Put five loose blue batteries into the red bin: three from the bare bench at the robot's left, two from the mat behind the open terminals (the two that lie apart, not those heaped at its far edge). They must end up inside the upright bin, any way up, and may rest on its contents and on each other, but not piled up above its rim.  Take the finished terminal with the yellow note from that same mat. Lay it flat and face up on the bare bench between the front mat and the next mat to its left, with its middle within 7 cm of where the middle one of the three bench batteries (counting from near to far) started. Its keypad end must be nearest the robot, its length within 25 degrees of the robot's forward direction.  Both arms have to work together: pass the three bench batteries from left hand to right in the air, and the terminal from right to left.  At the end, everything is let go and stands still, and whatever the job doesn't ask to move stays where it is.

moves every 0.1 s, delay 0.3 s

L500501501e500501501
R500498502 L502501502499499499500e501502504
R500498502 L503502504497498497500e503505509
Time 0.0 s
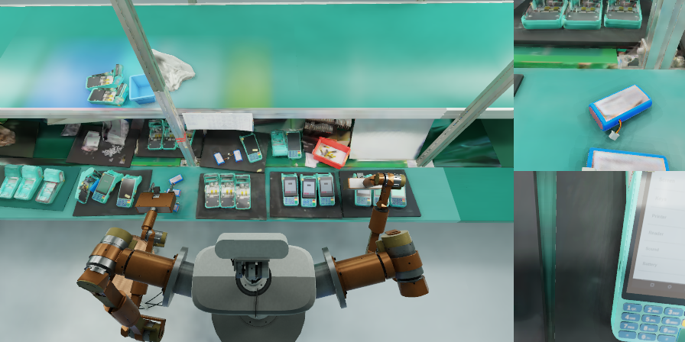C562 R617814389502595532600498498084e623806308 L387812395503534594600499498084e386801243

L503503507495497497500e504507514
L504505509494496496500e504509519
L504505509493495495500e505510522
L504505509492494494500e506510525
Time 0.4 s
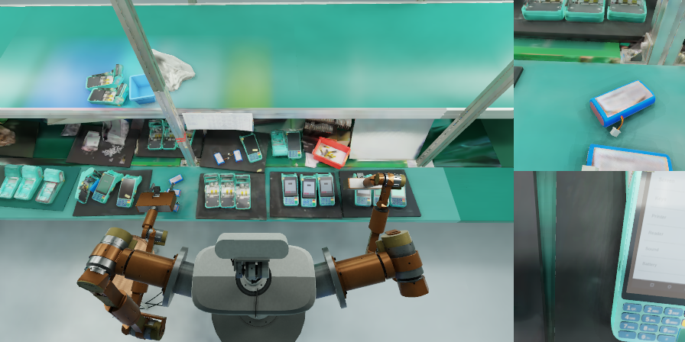C562 R617814389502595532600498498084e623806308 L387814396501538592600497500084e386802245

L504505509491492494500e507510529
L504504508490491494500e508510532
L504501506491490493500e509510533
L504499504491489493500e509508534
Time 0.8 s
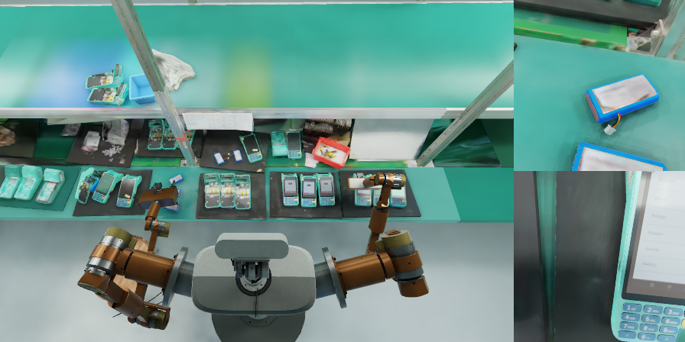C562 R617814389502595532600498498084e623806308 L388818399496550587599489511084e388806255

L504497502490489493500e510507537
L504495500490488493500e511506539
L504493498491486493500e511504538
L504491495492486494500e511503537
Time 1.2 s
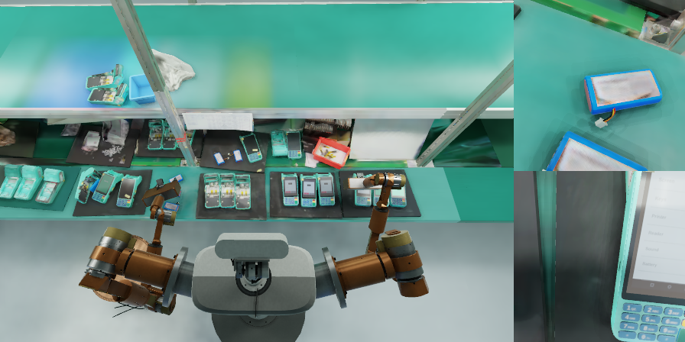C562 R617814389502595532600498498084e622806308 L389819401488564576594482529084e392810270

L505489493492486494500e511501537
L505489491492486494500e511500536
L504488489492487495500e511498534
L505487488493487496500e511497531
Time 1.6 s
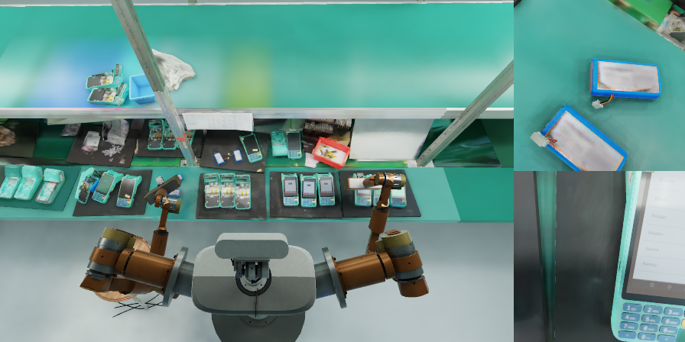C562 R617814389502595532600498498084e622806308 L390817399481576562584480551084e397812285

L506487488494488496500e510497527
L505488488495490496500e509496523
L505489490496491497500e508497519
L504491492497493498500e506497515
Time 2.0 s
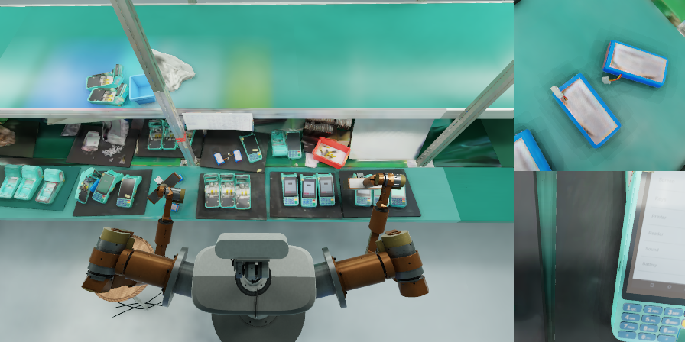C562 R617814389502595532600498498084e622806308 L391813393475584548570481569084e401811299

L503493494498495499500e504498510
L502496496499497499500e503499505
L502498499e501500501
hold
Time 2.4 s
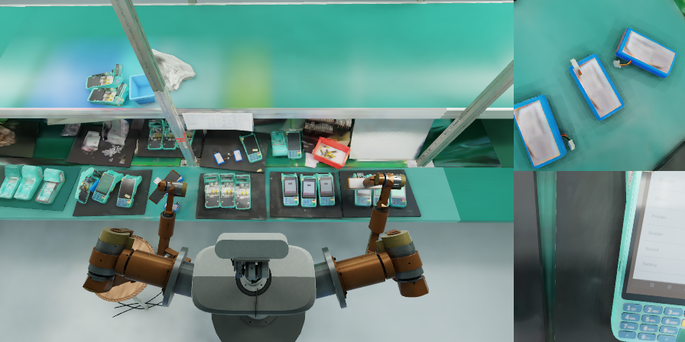C562 R617814389502595532600498498084e622806308 L393809389473588539559484579084e404810307

hold
hold
hold
L501502501500498500500e501500500
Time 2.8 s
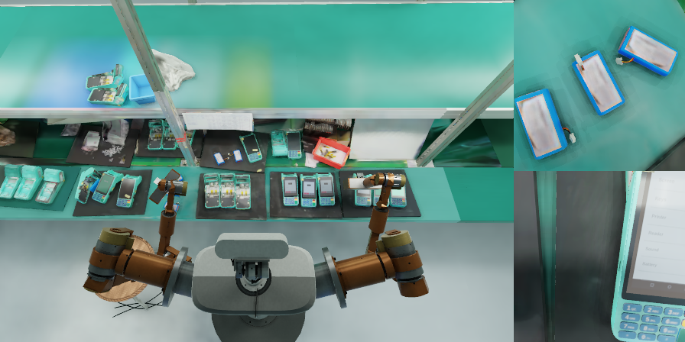C562 R617814389502595532600498498084e622806308 L393808388473589537558484580084e405809309

L502509503497493499500e502499505
L504517506494487499500e504497513
L505521508493482500500e506495518
L505523507493480500500e507494519
L505522506493479501500e508494520
L505519505493481502500e507493520
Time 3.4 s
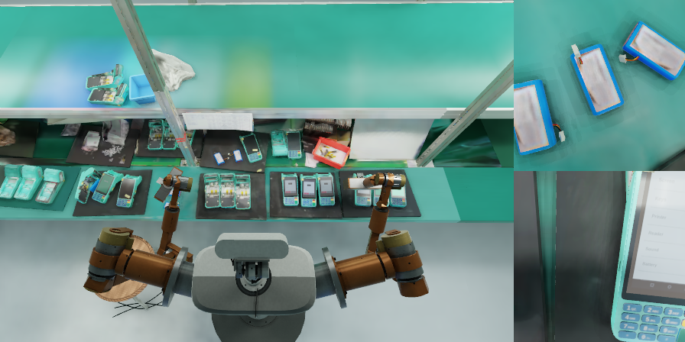C562 R617814389502595532600498498084e622806308 L395813390468591528545488588084e406808313

L504513504495485502500e506494516
L502508502497491502500e504496509
L501503501499497501500e502498504
hold
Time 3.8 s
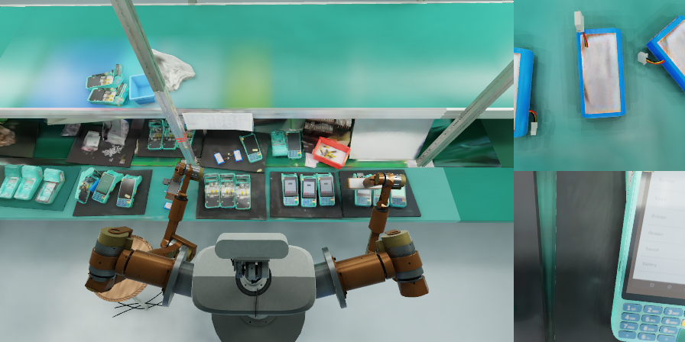C562 R617814389502595532600498498084e622806308 L397822392461592509517498599084e409806320

hold
hold
hold
L502506500500500500470
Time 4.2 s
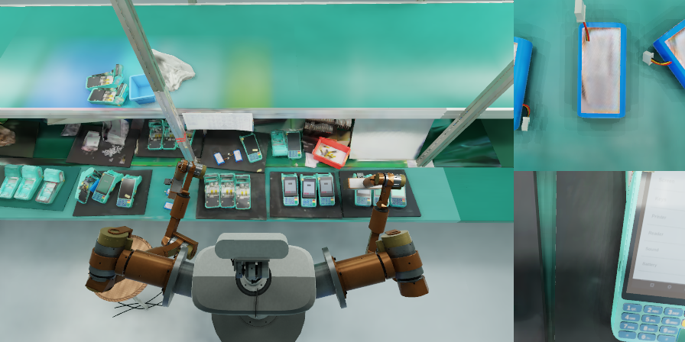C562 R617814389502595532600498498084e622806308 L397824392460591505512500599084e410805322

L503512500500500500470
L502516499499500500489e485503497
L501515499e478503499
L499513499
L501511499
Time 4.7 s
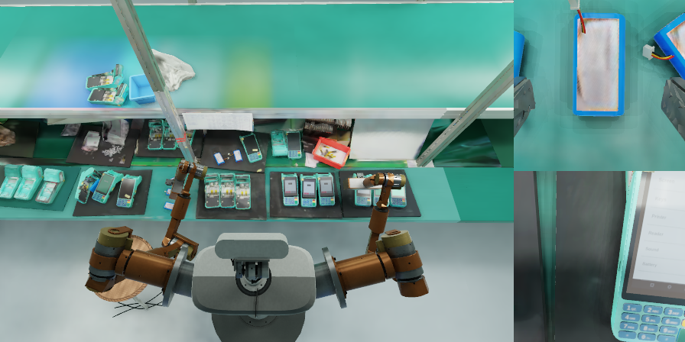C562 R617814389502595532600498498084e622806308 L398827393460592505512500599057e410806321

L501508500e485501501
L500507500e480500503
L498506500
L500506500
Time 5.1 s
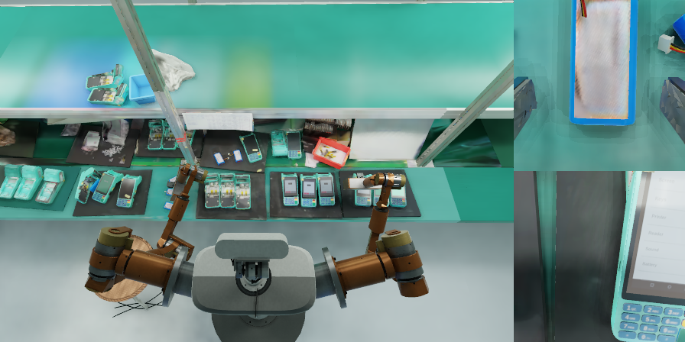C562 R617814389502595532600498498084e622806308 L398832392460592504511500599056e404806320

L500506500e486500502
L500505500e483499503
L498503500
hold
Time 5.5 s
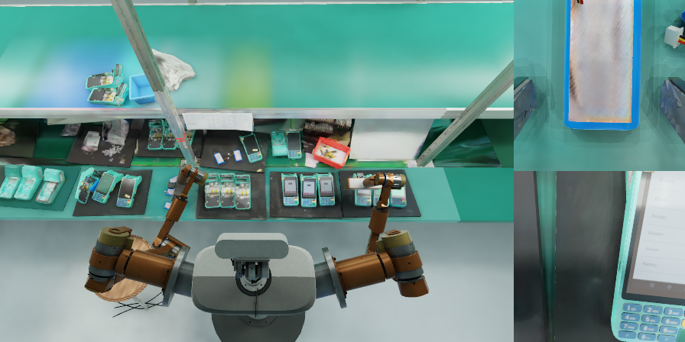C562 R617814389502595532600498498084e622806308 L398835392460592504511500599056e399807320

hold
hold
hold
L500500500500500500472
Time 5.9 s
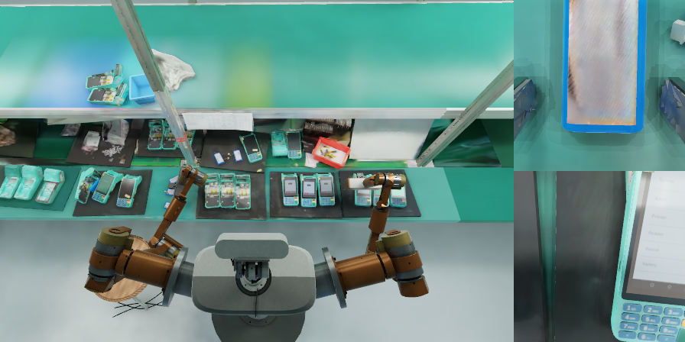C562 R617814389502595532600498498084e622806308 L398836392460591504511501599056e396806321

L500500500500500500472
L500500500500500500490
L500500500500500500492
L500500500500500500492
L500500500500500500492
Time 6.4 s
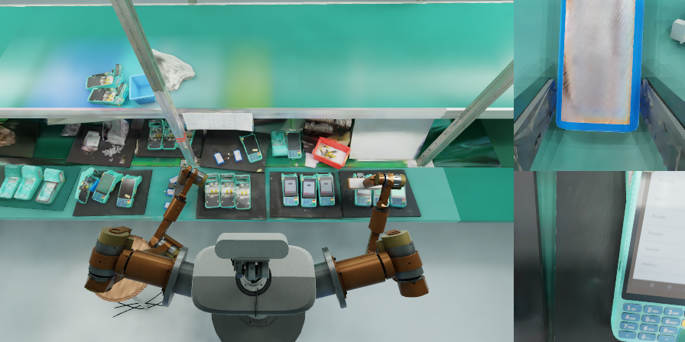C562 R617814389502595532600498498084e622806308 L398836392460592504511501599036e396806321

L500493500
L500486500
L500477501
L500470501e491492520
L501475501e488493518
L500482501
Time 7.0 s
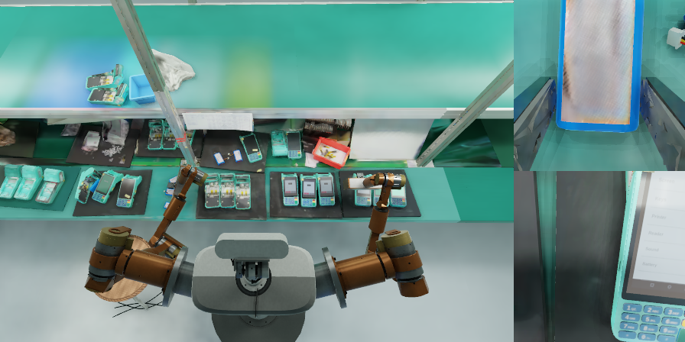C562 R617814389502595532600498498084e622806308 L398832392460591503511501599036e396806323

L499490501
L500497501
hold
hold
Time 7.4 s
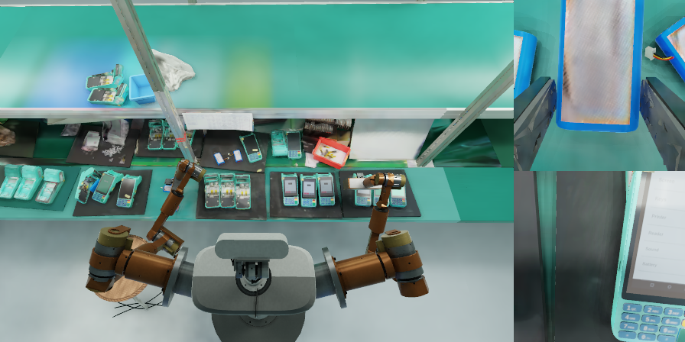C562 R617814389502595532600498498084e622806308 L398823392460591504511501599036e393803329

L501500501e500500500
L503499503500504500490e500499501
L507498506499508499490e499499503
L511498509499511498490e499497506
L514497512499515498490e499497507
L517495514498518499490e499496509
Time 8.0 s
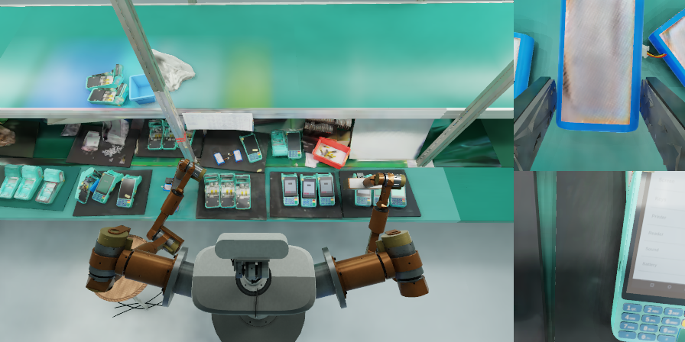C562 R617814389502595532600498498084e622806308 L399822393460592505515501599036e393803330

L520494516498521499490e499494511
L523494517498524498490e499494512
L526493517497526498490e498493513
L529492517498528499490e499492515
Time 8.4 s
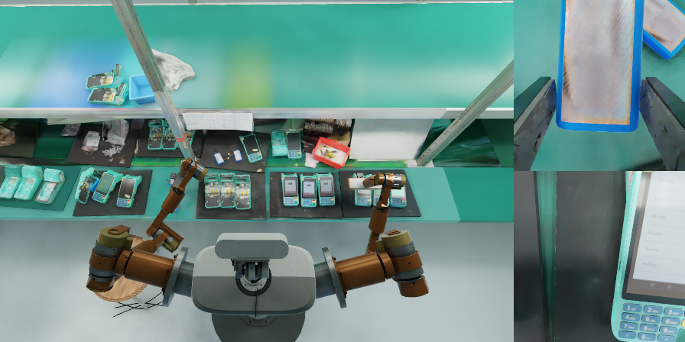C562 R617814389502595532600498498084e622806308 L406820398465593512539503592036e393801333

L531492517498531500490e498492515
L533492515498533500490e498491516
L535491514498534501490e498490516
L537491512498535502490e499488518
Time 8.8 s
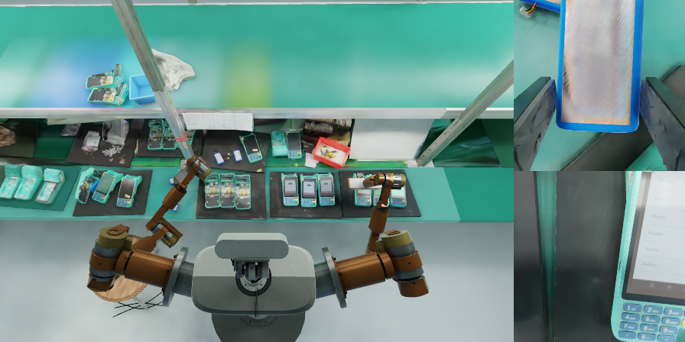C562 R617814389502595532600498498084e622806308 L418818405474594521574506567036e392798338

L539490510498536502490e499488518
L539491507499537502490e499488517
L539492504499537503490e498487517
L537493501499537504490e498487517
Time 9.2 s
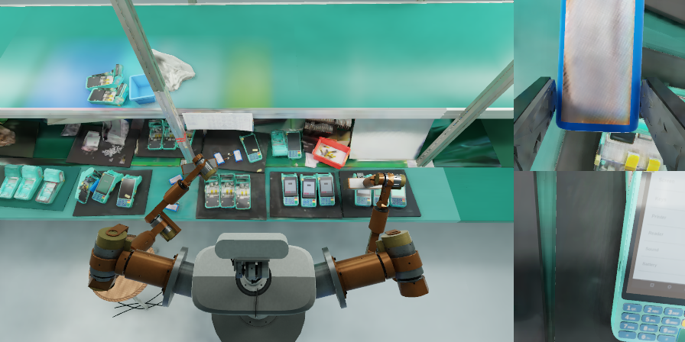C562 R617814389502595532600498498084e622806308 L434814410486595529598509520036e392794345

L536493499500537504490e498486517
L536494496500537504490e498486516
L534495493500536504490e499486516
L532495491500536504490e499486515
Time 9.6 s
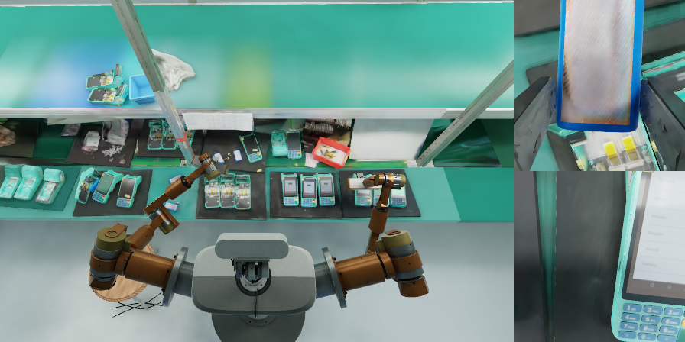C562 R617814389502595532600498498084e622806308 L450811411499595531592513463036e391789352

L529497489500534504490e499486514
L528498488500533504490e499486514
L524499488501531504490e499486513
L522500487501530503490e498487512
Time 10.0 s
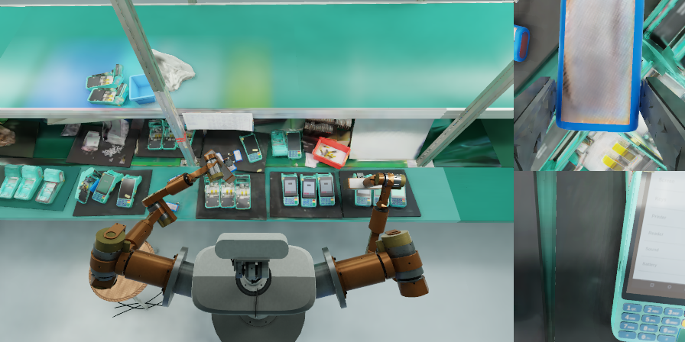C562 R617814389502595532600498498084e622806308 L465809407510595529557518420036e390783359

L519500486500528503490e499487511
L516500486500525503490e499488510
L514500487501524502490e499489509
L512501488501521502490e499490508
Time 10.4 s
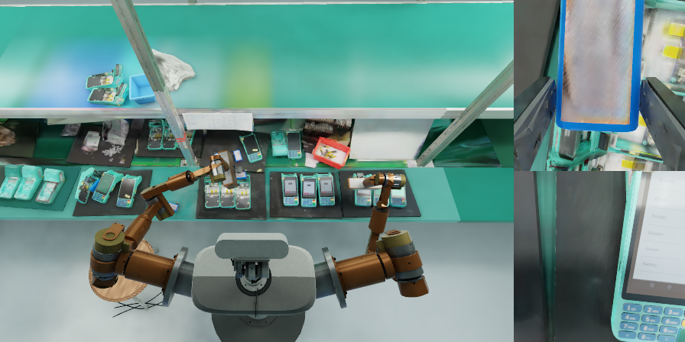C562 R617814389502595532600498498084e622806308 L475809401518596523513520403036e390777364

L510502488500518502490e500490508
L509501490500517501490e499491507
L506501492500513501490e499493505
L504501493500510501490e500495504
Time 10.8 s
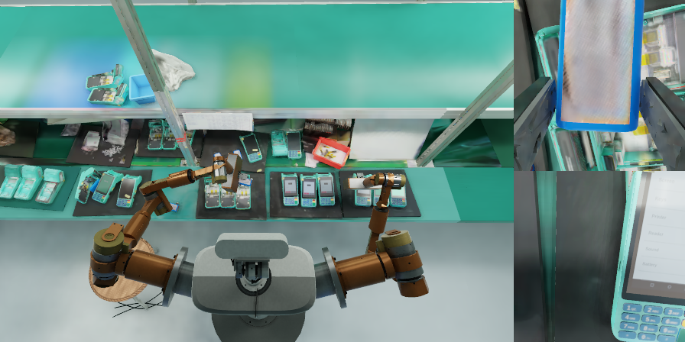C562 R617814389502595532600498498084e622806308 L481809395521596516478521405036e390773368

L503501495500507500490e500496503
L502500498500504500490e500498502
Le501499501
hold
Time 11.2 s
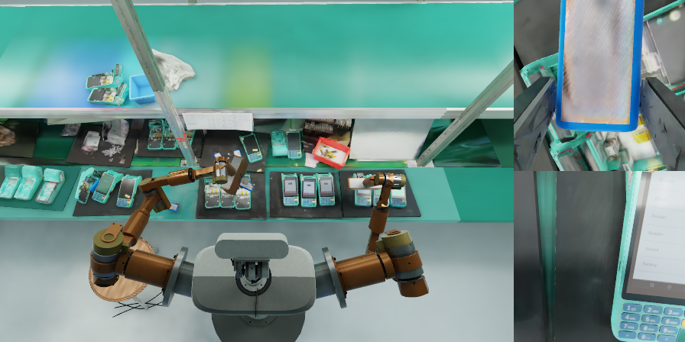C562 R617814389502595532600498498084e622806308 L483810392523597512460521411036e389770370

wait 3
R496499503501499500500e499500501
R484496510503495500500e498499505
R466492520507490500500e496499510
R449487528510486500500e494498514
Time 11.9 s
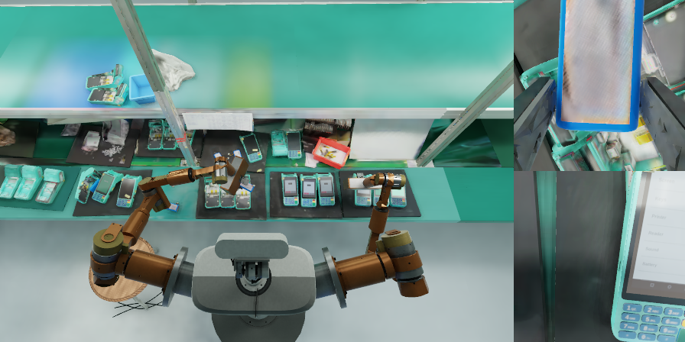C562 R617814389502595532600498499084e622806308 L484810391523597512458521412036e389770370

R433483530512483500500e493497519
R420480529513480500500e492495522
R408478524514477501500e491494525
R400478515515475502500e491493525
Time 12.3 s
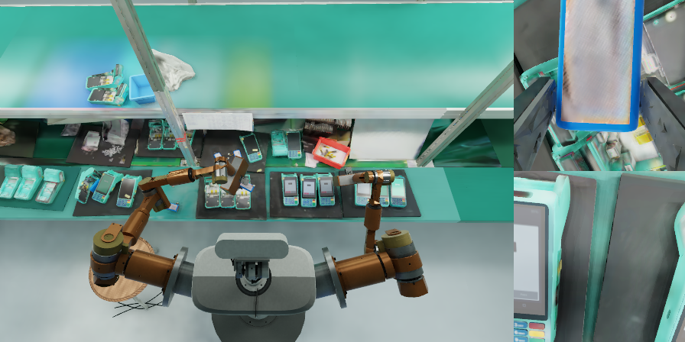C562 R600810398497590543599497515084e621806313 L484810391523597512458521412036e389770370

R397479504515475503500e492492525
R395481492514474503500e491491527
R401486481512474502500e491489528
R410491472510476502500e492488527
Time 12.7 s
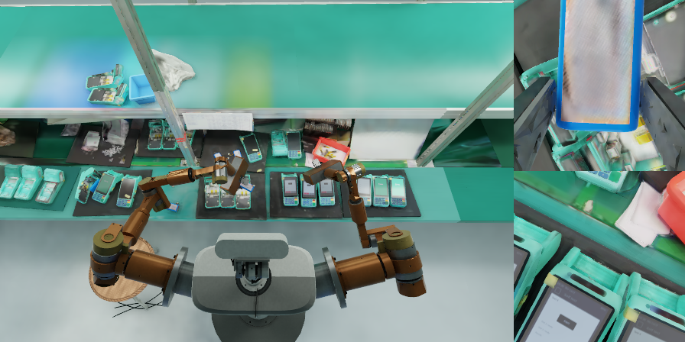C562 R560801407478579557588491547084e618803323 L484810391523597512458521412036e389770370

R421496466508478502500e493488525
R433501464506480502500e495489523
R445504465505482501500e495489520
R458506469504486500500e496491516
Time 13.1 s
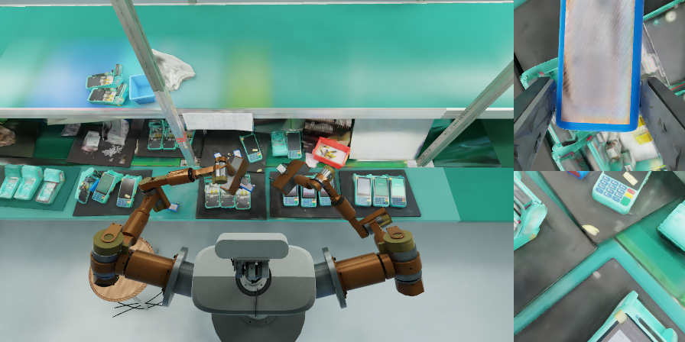C562 R519796399453568556566484574084e615799334 L484810391523597512458521412036e389770370

R473505477502490500500e498493511
R485503487501494500500e500496506
R495501496e501498502
hold
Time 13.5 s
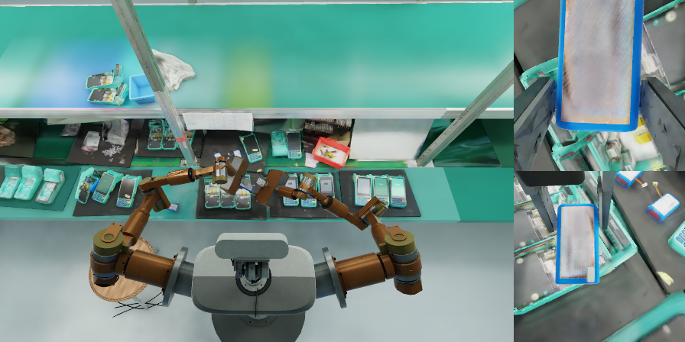C562 R497798385439564548546480586084e613795342 L484810391523597512458521412036e389770370

hold
hold
hold
L503494496500499500490
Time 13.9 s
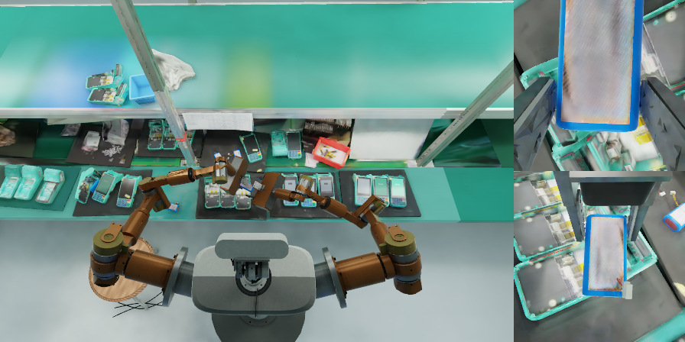C562 R494798383438563546543479588084e612794343 L484810391523597512458521412036e390769370

L507488492
L508477489500498499490
L508468487
L504473491
L500480495
L499490498
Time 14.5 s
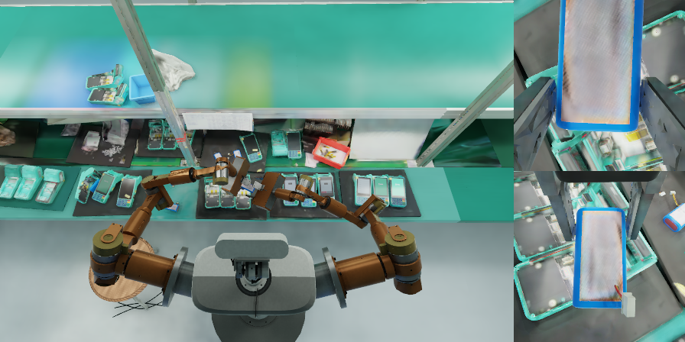C562 R494798383438563546543479588084e612794343 L486803387523597512460520411036e393768371

L500497500
hold
hold
R500500500500500500460
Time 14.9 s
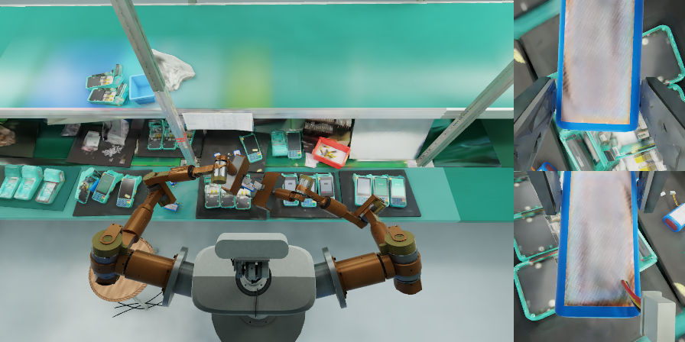C562 R494798383438563546543479588084e612794343 L486796385523597512460521411036e395765373

R500500500500500500460
R500500499500500500462
R500500500500500500478
R500500501500500500492
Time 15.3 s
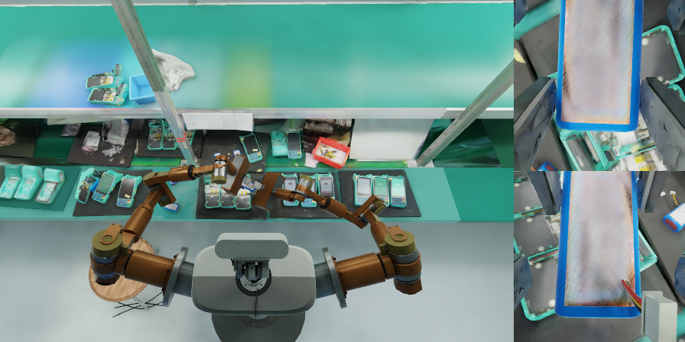C562 R494798383438563546543479588056e612794343 L486796385523597512460521411036e395765374

R500500500500500500492
R500500499500500500492
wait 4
L500500500501500500540
L500500500501500500540
L500500500500499500523
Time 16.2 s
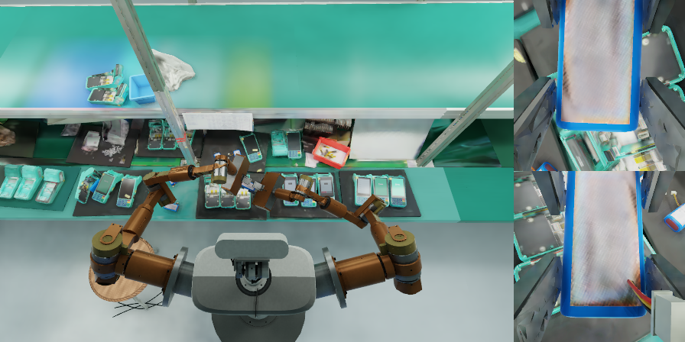C562 R494798383437563545543479588035e612794343 L486796385523597512460521411036e395765374

hold
hold
hold
L499493499
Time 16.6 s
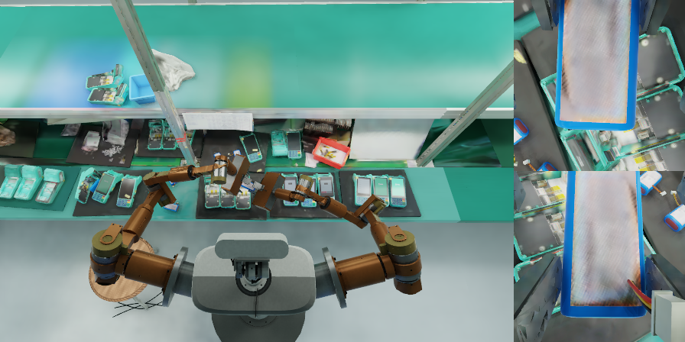C562 R494798383438564545543479588035e612794343 L486796385523596513460521411075e395765374

L499486497
L499476495
L498469494
L498473495
L499480496
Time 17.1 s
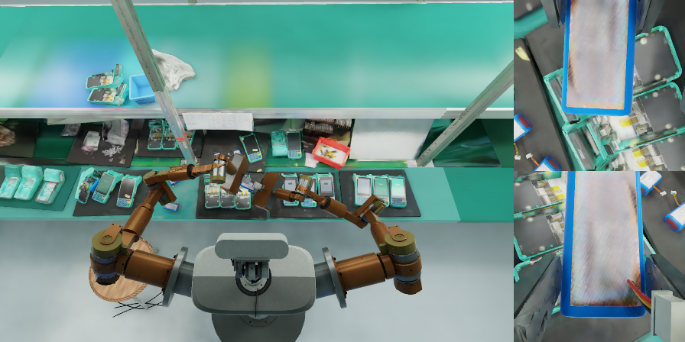C562 R494798383438564545543479588035e612794343 L486790384523597513461521411075e396762375

L500490499
L500498500
hold
hold
